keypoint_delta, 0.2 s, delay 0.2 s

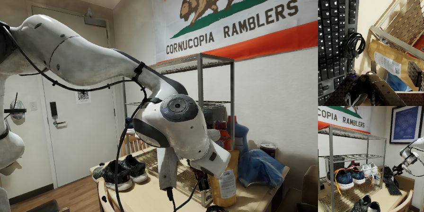R 128 302 488, 27 77 57, -2 -59 81, 52. Camera 514, -1 12 99, 100 6 0

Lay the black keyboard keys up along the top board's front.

R536552449491497519497480517
